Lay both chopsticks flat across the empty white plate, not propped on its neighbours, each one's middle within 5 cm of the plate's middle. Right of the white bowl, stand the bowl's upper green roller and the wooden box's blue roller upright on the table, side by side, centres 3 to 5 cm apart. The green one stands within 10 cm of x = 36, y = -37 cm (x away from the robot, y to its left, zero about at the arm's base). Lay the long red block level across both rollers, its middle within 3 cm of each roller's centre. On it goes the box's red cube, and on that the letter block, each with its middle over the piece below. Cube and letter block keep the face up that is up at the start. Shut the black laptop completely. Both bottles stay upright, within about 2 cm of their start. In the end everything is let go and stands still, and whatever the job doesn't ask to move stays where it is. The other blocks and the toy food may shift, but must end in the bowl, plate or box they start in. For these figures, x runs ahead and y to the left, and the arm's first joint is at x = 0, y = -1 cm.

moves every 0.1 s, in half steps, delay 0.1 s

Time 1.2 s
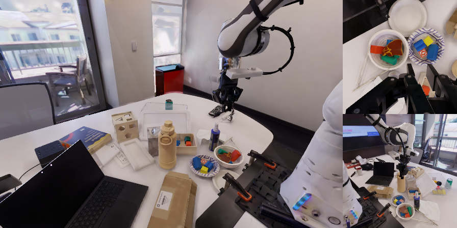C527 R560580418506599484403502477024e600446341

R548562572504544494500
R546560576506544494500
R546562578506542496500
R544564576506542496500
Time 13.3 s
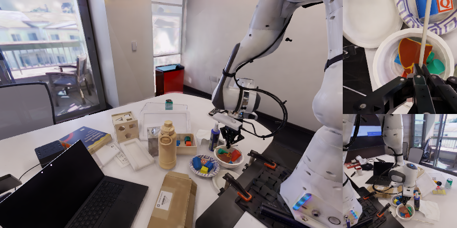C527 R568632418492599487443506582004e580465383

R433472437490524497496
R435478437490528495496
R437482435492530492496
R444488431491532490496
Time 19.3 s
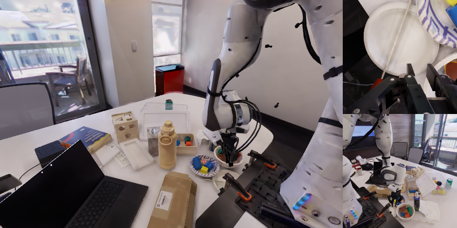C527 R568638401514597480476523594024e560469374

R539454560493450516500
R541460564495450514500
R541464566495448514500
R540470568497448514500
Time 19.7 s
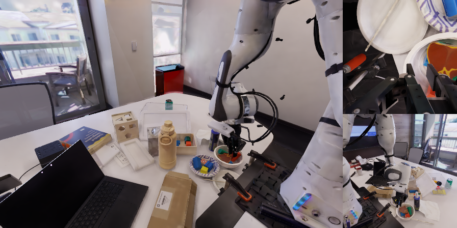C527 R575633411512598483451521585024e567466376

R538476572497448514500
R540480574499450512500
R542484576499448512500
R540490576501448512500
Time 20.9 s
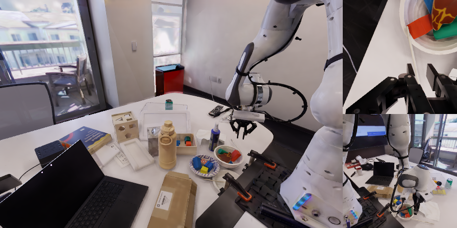C527 R593630439502600493405504531024e589467388

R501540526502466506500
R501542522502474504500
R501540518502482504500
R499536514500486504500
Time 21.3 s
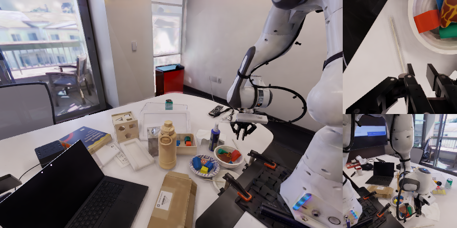C527 R594635441501600495402502518024e592470392

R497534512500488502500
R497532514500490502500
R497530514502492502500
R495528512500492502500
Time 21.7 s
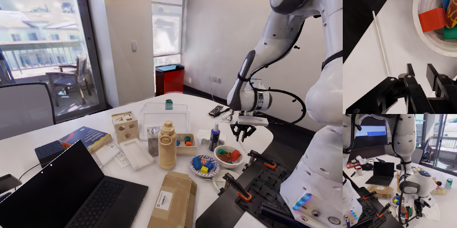C527 R594638442500600495401501514024e594473395

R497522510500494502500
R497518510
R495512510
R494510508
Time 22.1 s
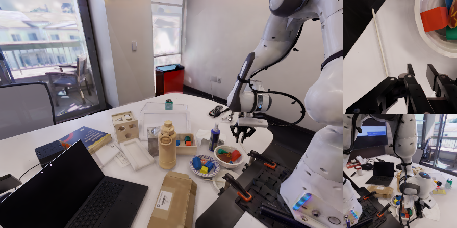C527 R594640442500600495401500512024e594474396

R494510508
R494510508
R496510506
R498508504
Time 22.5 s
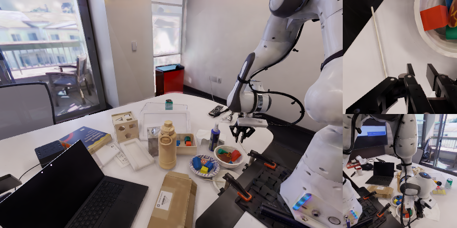C527 R594640443499600495401500510024e595475397

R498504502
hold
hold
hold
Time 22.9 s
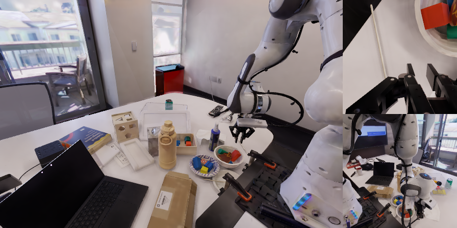C527 R594641443499600495401500510024e595476397

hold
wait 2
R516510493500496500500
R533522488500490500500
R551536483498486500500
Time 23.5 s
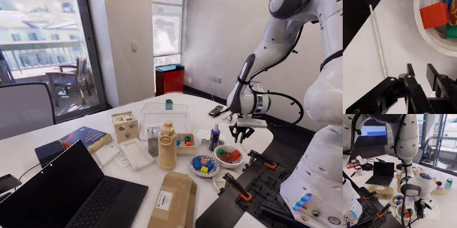C527 R594642443499600495401500510024e596477398

R563548477498482500500
R567554477496480500500
R561554479498480500500
R541540488498484500500
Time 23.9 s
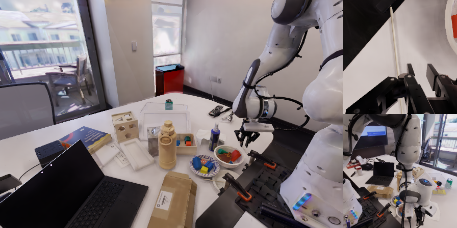C527 R604648439500600494400500503024e601481401

R534536492498484500500
R530534494498486500500
R526528497500488500500
R522530499500490500500
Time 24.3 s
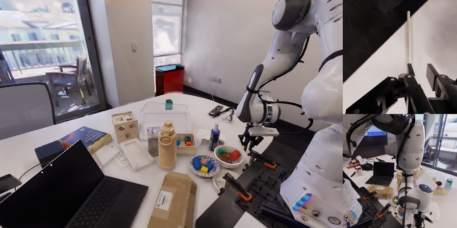C527 R607652438500600493400500499024e604484403

R516530499500492500500
R512530499500492500500
R508528500500494500500
R508522502
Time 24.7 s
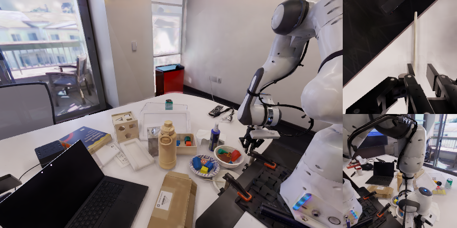C527 R609656437500600493400500497024e605487405

R508522502
R508522502
R508522502
R508518500
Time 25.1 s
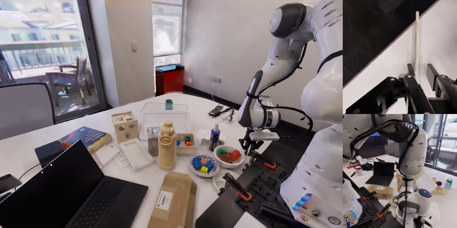C527 R609658437500600493400500497024e605490406

R506514502
R506508502
R506506502
R506506502
R506506502
R506506502
R506506502
R506506502
R506506502
R506506502
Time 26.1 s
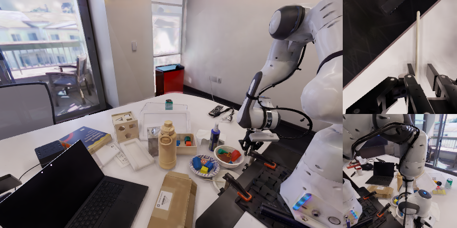C527 R609659437500600493400500497024e606491407

R506506502
R506506502
R506506500
R504506500
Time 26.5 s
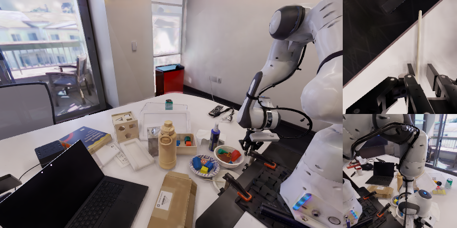C527 R609659437500600493400500495024e606491407

R504506500
R504506500
R502506500
R502506500500500500476
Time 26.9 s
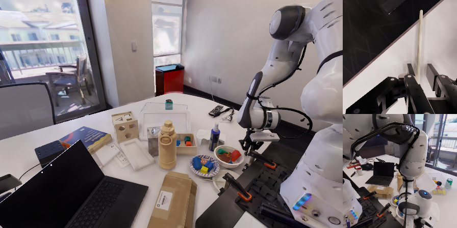C527 R610659437500600493400500495024e606491407

R502506498500500500476
R502504498500500500479
R498504496500500500489
R496502496
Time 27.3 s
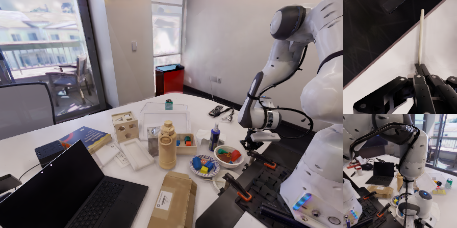C527 R611659438500600493400500495004e607491407

R496502496
R496502496
R496502496
R496502496
R496502496
R496502496
R496486496
R496470496
R496446496
R496424494
R496424494
R497434490
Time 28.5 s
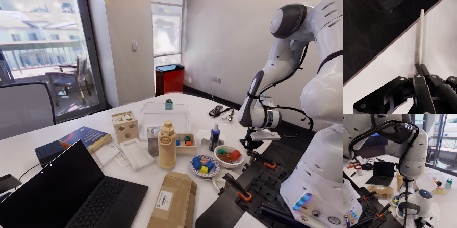C527 R610656439500600495400500495004e606489406

R497448484
R497460482
R497466482
R497468484
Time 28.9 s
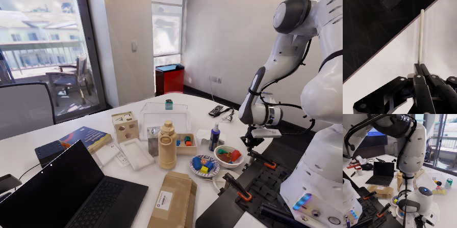C527 R610653438500600495400500495004e606485404

R497470490
R500474496
R502482500
R504492500
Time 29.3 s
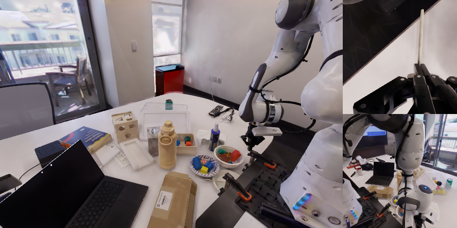C527 R610650437500600493400500495004e606482402

R506502500
R504508500
R504508502
R502508504
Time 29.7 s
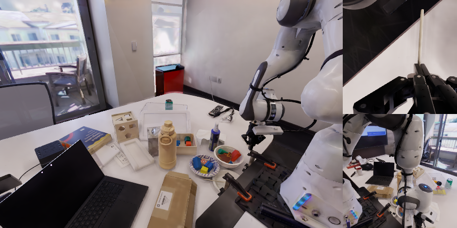C527 R610649437500600493400500495004e606481401

R500508504
R500508504
R498508504
R500508504
R500506506
R500506506
R500504508
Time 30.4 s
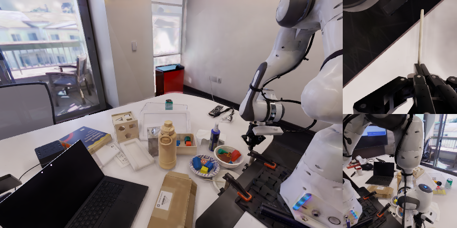C527 R610649436500600493400500495004e606481402

R500502506
hold
hold
hold
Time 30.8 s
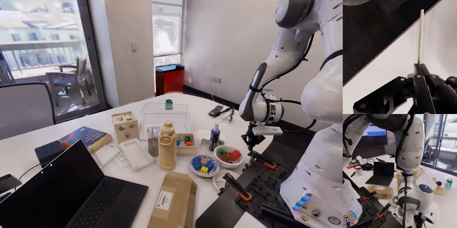C527 R610650437500600493400500495004e605482402

hold
R481484489496508502496
R465468480492516504496
R444452469488524509497
R430434458487528511496
R423420452485532511496
